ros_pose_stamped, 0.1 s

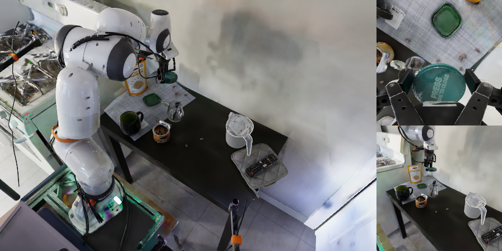R 583 159 211, 0 3 -100, 88 47 2, 81. Camera -161 -544 1080, 51 38 -78, 60 -80 0
pose: {position: {x: 0.5829, y: 0.1593, z: 0.2110}, orientation: {x: -0.516, y: -0.856, z: -0.013, w: 0.005}}
gripper: {position: 0.0814}

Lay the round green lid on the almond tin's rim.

pose: {position: {x: 0.4981, y: 0.1172, z: 0.2414}, orientation: {x: -0.443, y: -0.896, z: -0.001, w: 0.001}}
gripper: {position: 0.0718}
